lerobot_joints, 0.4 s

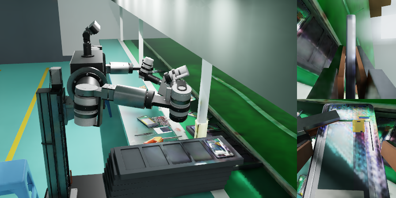R joints -6 72 16 -99 62 57 59, 538 -31 243, 47 65 -60, 55 -74 -38, 73. L joints 4 85 -5 -105 160 -75 21, 565 27 234, 83 -43 -34, 22 -31 93, 8. Camera 84 -1769 878, 13 93 -34, 99 -14 0
{"right_j1.pos": -5.8, "right_j2.pos": 72.1, "right_j3.pos": 15.7, "right_j4.pos": -99.3, "right_j5.pos": 61.6, "right_j6.pos": 56.8, "right_j7.pos": 58.5, "right_grip.pos": 99, "left_j1.pos": 3.8, "left_j2.pos": 84.6, "left_j3.pos": -4.8, "left_j4.pos": -105.3, "left_j5.pos": 160.0, "left_j6.pos": -75.4, "left_j7.pos": 21.2, "left_grip.pos": 11}

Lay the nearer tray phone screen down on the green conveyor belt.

{"right_j1.pos": -5.8, "right_j2.pos": 72.1, "right_j3.pos": 15.7, "right_j4.pos": -99.3, "right_j5.pos": 61.6, "right_j6.pos": 56.8, "right_j7.pos": 58.3, "right_grip.pos": 100, "left_j1.pos": 3.8, "left_j2.pos": 84.6, "left_j3.pos": -4.8, "left_j4.pos": -105.3, "left_j5.pos": 160.0, "left_j6.pos": -75.4, "left_j7.pos": 21.2, "left_grip.pos": 0}
